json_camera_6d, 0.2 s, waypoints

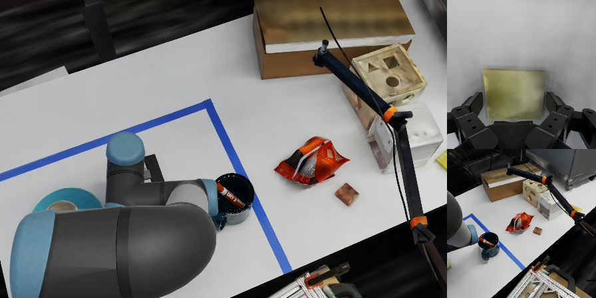R -233 147 1305, -13 51 85, 35 82 -45, 85. Camera 1235, 0 -47 -88
{"arm": {"position": [-0.233, 0.147, 1.305], "rotation": [0.927, -0.240, 0.288, 0.351, 0.823, -0.446], "gripper": 0.085}}

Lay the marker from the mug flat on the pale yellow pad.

{"arm": {"position": [-0.232, 0.135, 1.283], "rotation": [0.928, -0.236, 0.287, 0.348, 0.825, -0.445], "gripper": 0.085}}
